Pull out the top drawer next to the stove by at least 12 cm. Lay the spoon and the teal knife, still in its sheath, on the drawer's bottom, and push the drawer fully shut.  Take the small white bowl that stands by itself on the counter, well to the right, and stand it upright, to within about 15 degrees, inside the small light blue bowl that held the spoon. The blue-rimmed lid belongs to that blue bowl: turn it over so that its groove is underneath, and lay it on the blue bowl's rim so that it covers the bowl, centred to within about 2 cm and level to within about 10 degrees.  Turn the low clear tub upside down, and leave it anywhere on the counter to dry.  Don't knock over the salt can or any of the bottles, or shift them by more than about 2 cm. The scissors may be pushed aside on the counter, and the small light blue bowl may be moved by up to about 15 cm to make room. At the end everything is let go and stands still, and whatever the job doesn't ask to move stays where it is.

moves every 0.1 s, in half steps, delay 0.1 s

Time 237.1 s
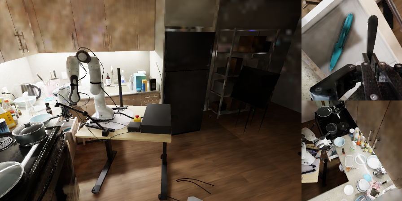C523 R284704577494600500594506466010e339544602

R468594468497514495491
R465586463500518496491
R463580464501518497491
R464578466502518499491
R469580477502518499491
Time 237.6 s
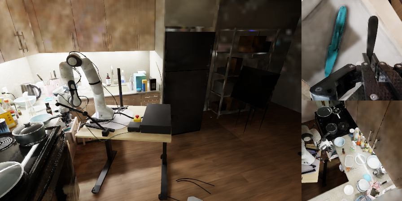C523 R283717572496600498591503458010e321552595

R473582486503516498491
R474582493503514498491
R474582495502514499491
R473566498502510499491
R476548499503506501491
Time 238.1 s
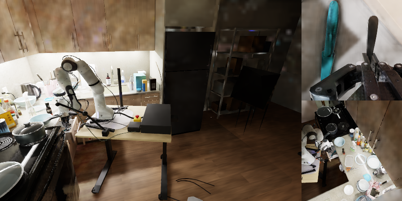C523 R282727570497600498587502451010e312560587

R474534500
R476524499
R477520498
R478518499
R484518501502502499514
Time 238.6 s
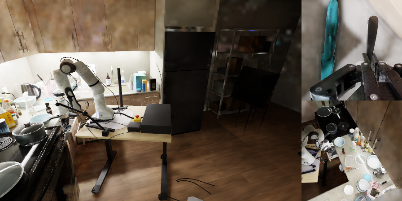C523 R281730570496600498586502449010e309564584

R489514502502502499514
R495510503502500499514
R499506503502500499505
hold
R503496501
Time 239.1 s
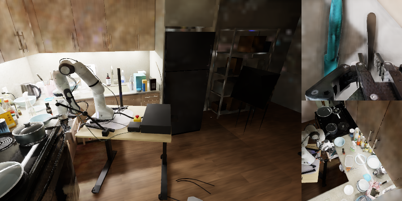C523 R279733570496600499585503448024e307566583

R503494501
R503494501
R503494501
R503494501
R501494502
R502494503
R502494503
R502494503
R502496503
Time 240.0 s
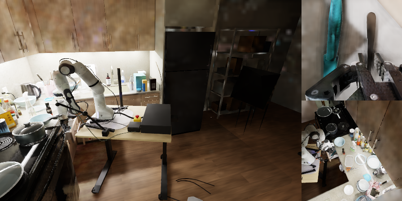C523 R279733569496600499586503448024e307566583

R502496503
R504498502
R504498502
hold
hold
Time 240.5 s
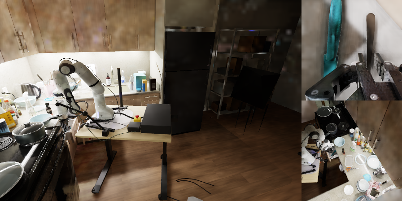C523 R279732570496600499586503448024e308566583

hold
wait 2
R500474500
R503448501
R506424501
R508408502
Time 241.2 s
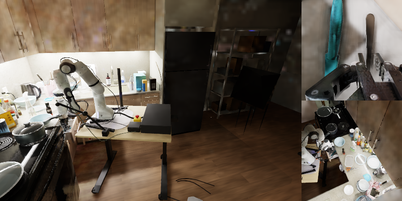C523 R279729570496600500585503448024e310563585

R513392501497514495486
R514382503495528492486
R514380527507532484480
R515384550518530479489
R524400577537512472491
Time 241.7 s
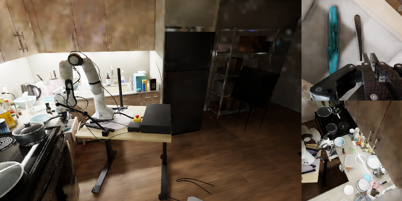C523 R281712571503600501578498438005e325549598

R531416591550498467500
R542444589523510462500
R542468587494530464500
R551494581465552463500
R559508583449564464500
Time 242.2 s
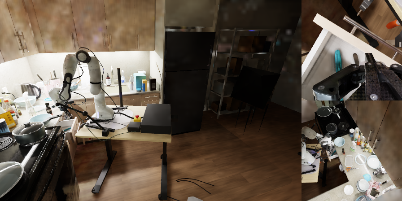C523 R292699586529595512570488429000e340543603

R564518580443570465500
R567524576440572464500
R555548558450570484500
R539574544462570500500
R526600526478556509500
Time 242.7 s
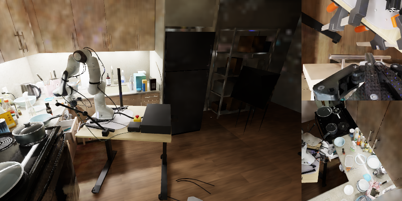C523 R305701600540583461528448419000e335544612

R515618521491544513500
R505624516500526507500
R499626513504512502500
R492596510
R484568508
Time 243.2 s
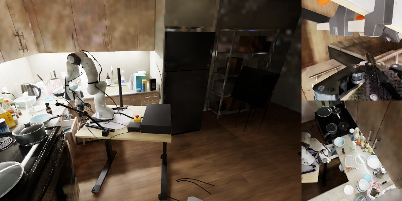C523 R309718601524581447513443419000e320551620

R470546505501504502500
R457532503503508508500
R452526502505510511500
R451524500505510511500
R450524499505510511500
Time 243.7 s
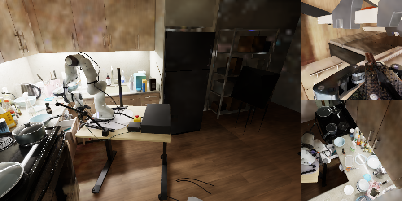C523 R306722600520582446513443419000e313556622

R441524497504512514500
R419526492505518523500
R400528487506522532500
R377530480506526536500
R365532476506528539500
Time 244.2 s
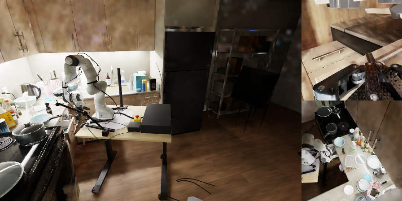C523 R297723597503584447513447416000e312556622

R358532476505524542500
R358534476504518545500
R363534477505510549500
R368534477504502552500
R382532482505500542500
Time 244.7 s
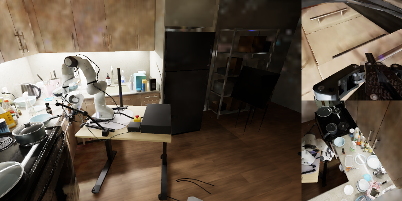C523 R276724591471581450518453413000e308560622

R398532484504498533500
R413530486503498520500
R423528487503500512500
R429528488501500509500
R432526489501500509500
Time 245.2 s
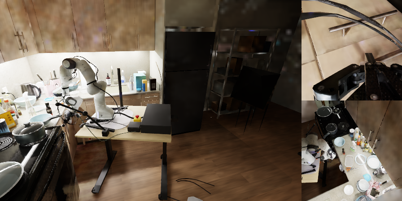C523 R260725587456575451529460413000e304564621

R446526493
R463526497e473528491
R463522497e476524492
R465520496
R465518496
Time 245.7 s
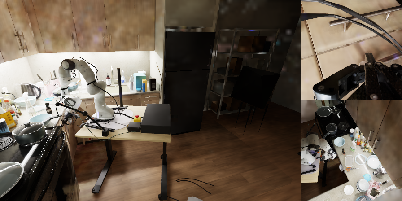C523 R257726586455574451531462413000e302565619

R465518496
R465516496
R465516496
R501502516497502499500
R536490534499498498500
R565468566500494496500
R592448594499490491500
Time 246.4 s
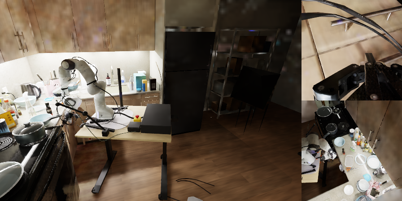C523 R258726588455574451532462413000e303564619

R600422626500490488514
R598404646500490486506
R584392657501490483508
R572388660503492482500
R543390664512496481506
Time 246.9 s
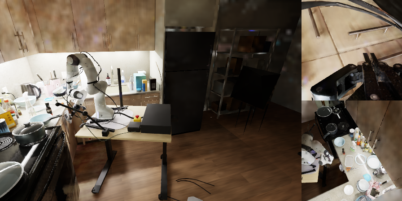C523 R273714613464578448539462416009e319553625

R524396667519498481500
R501402672525500480500
R485406679528502480500
R469410689529504479505
R463414698531504478505
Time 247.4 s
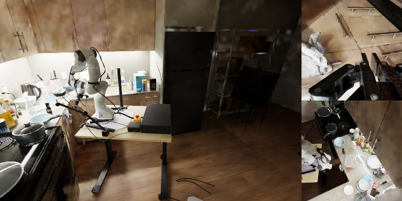C523 R275694644473586457540470413014e340543623

R450422696534504479507
R440428695537506479500
R417436688543510482507
R401444685550514483500
R387458681556516484507
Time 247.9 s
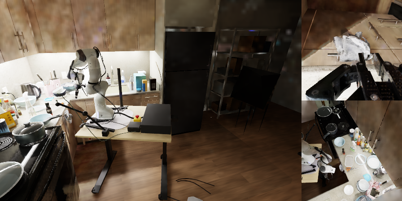C523 R265676676480596480537488408024e343543623

R378470678560516483500
R374494673558516487500
R373510671554516492500
R380536674552514496500
R385552675548514498500
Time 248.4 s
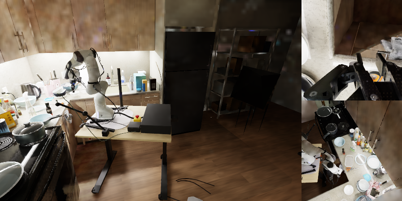C523 R246667704485598514531518407030e333547628

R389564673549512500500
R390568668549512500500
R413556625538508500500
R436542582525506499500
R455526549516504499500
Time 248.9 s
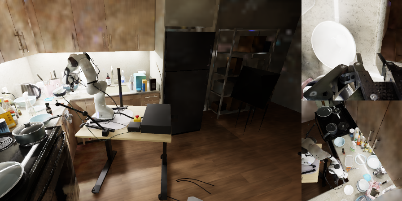C523 R232675727487592538526540412030e315558634

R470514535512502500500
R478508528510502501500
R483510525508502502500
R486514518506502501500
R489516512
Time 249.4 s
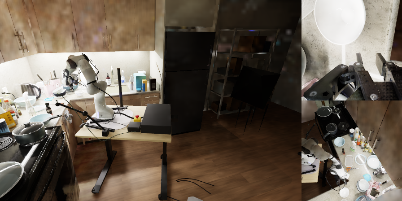C523 R229675732488590542525543414030e311562635

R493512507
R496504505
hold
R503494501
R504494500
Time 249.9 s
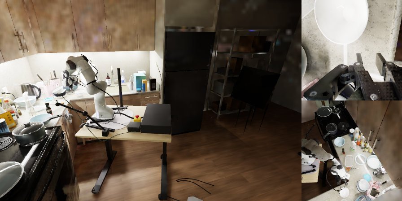C523 R227678733488589543525545414030e309564636

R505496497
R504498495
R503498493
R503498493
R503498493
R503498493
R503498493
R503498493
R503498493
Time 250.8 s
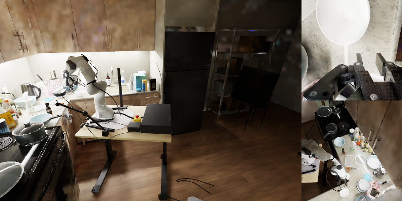C523 R227677733488589543524545414029e309564636

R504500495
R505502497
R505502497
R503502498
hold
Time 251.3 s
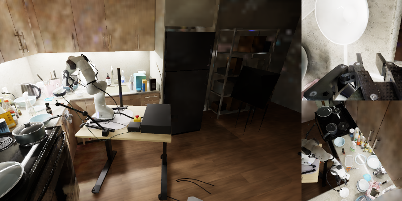C523 R227677733487590543524545414029e309563636

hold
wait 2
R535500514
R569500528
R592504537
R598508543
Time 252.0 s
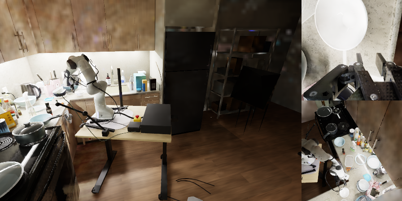C523 R232678735488590542525544414029e311563637

R567532536
R534554528
R503568524
R484578527
R481562526
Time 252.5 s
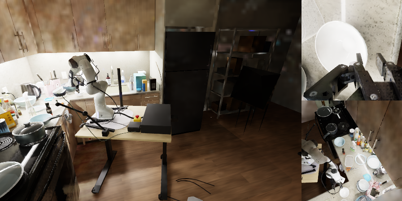C523 R244683740489590542526543414029e313562641

R479540527
R479520527
R480508524
R480506522
R482508521
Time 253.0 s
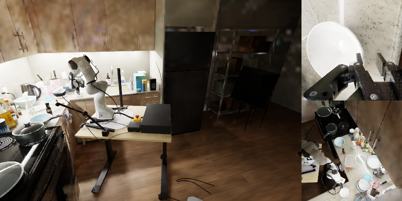C523 R244689741489590542526543414029e311566643

R486510518502500503471
R490510514503500501471
R494508509503500501474
R498502504500500500484e503502508
R500498500500500500493e506498506
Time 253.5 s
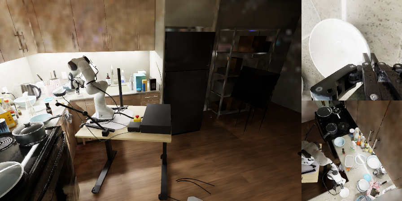C523 R242690743487590543525545414007e309568644

R503496498500502500495
R506458487500500500495
R507420474501500497495
R515410427
R526408380
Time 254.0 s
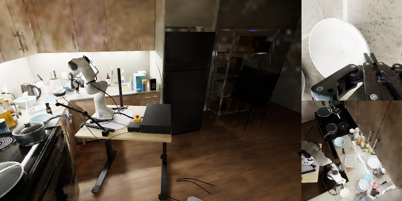C523 R241687743487589543526545415006e310566642

R539428325
R552448288496504500495
R560462271494506501495
R562466268492506503495
R564468271492506503495
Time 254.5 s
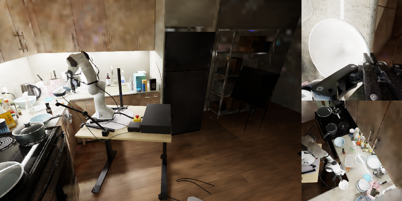C523 R242677716488588546527547416006e319554627

R566468273492506503495
R564468278490506504495
R564466281492504505495
R561466285492504505495
R559464289493504504495
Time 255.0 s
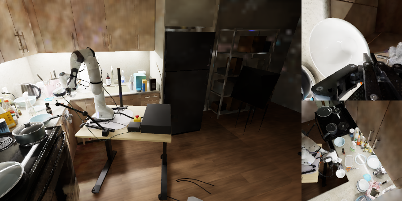C523 R248673677488589545527546416006e339543619

R555464289496504505495
R552464293
R548468298
R546470302
R545474304
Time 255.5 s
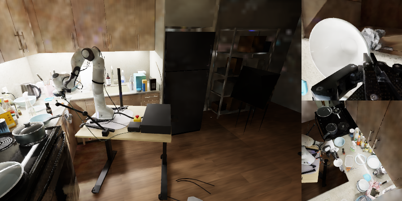C523 R252668638487589543526546415006e355540618

R542476306
R538478311
R529476317
R511476326502506499495
R494480332501506497495
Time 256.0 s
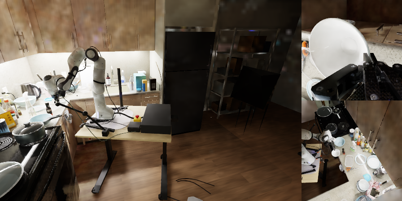C523 R257665600485590541527544414005e357540614

R472488338500508496495
R455494342499508494495
R436498349497508495495
R422500353497508495495
R414500355497508495495
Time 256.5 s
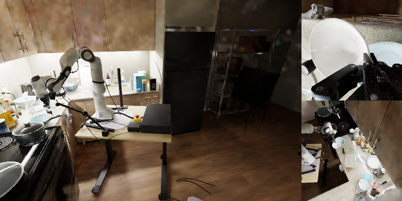C523 R250662568486592537527539412005e346542603

R412500355497508492495
R439500399500506493495
R464502442503504493495
R487500480504504495495
R502494499504504495495
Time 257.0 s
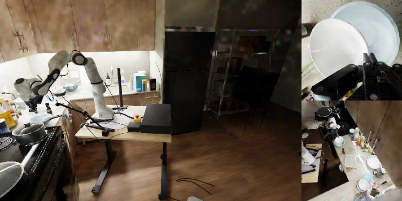C523 R237663547487593534526536410005e333548590

R509490504504504495495
R512488504504504495495
R509490504
R508494502
R506498501
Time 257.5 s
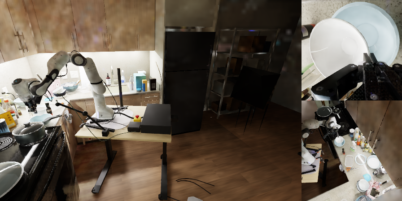C523 R237662547490593535525537410005e331548589

R504500502
hold
hold
hold
hold
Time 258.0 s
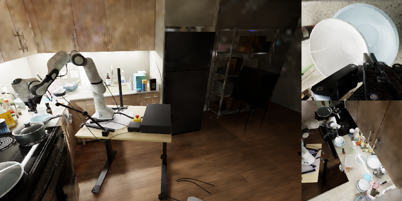C523 R238662547490593536525537411005e331549588

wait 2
R499532503
R499564506
R496592505
R494610501
R492610498
R491604496
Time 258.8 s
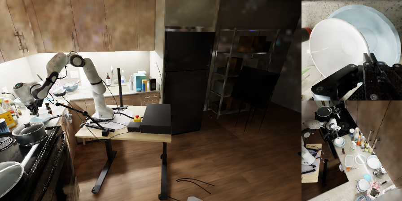C523 R239672548492593536527537411005e328551586

R491586496500502507495
R489572497500502507495
R488546500501502509495
R488526503501502509495
R488512503501500509495
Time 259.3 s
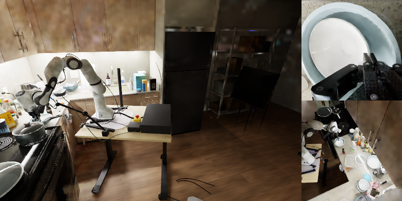C523 R239686547493593535527536411005e323555582

R488506503501500509495
R488506503501500509495
R489506502501502509495
R492506503500502507514
R497508502499502503511
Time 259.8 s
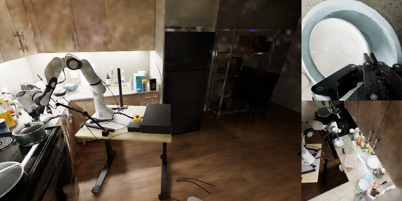C523 R238686547491593536526537411005e322555582

R499506503498500501511
R501506502498500501508
R501504502
R503504501
R504502500
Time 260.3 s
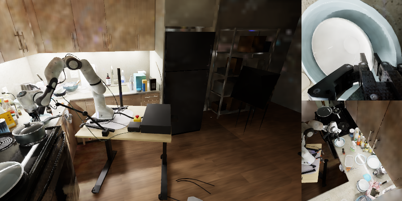C523 R237687548489593535525537411017e322555582

hold
hold
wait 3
R501472494
R503446486
R503412493487504487500
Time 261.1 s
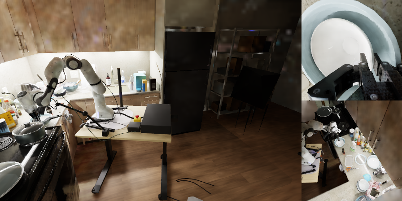C523 R237687547489593535526537411017e323555583

R504386502473506472500
R502376541457508468500
R497376575447506472500
R501388608442504479500
R514400624441504485500
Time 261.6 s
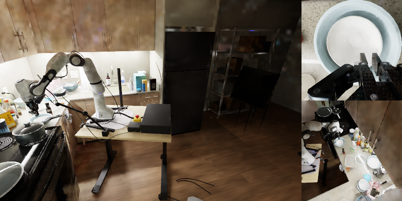C523 R234669553501599516522515404017e328549592

R521408628439502489500
R522412626436502493500
R516424624441504504505
R506434623445506513505
R497452624450510526506
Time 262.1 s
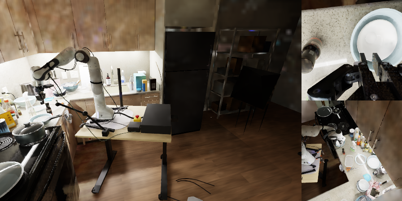C523 R233653581504598480516480403020e340543607

R489466625454514536500
R481476628459518544500
R476484631461518548500
R473492630470520550500
R469498632477524550500
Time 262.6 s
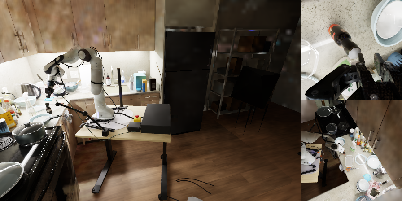C523 R229649609480588457511459410024e348541614

R467510632490528549506
R464520631500532549506
R461532630506534548506
R461542630511534545500
R461554630517536542500
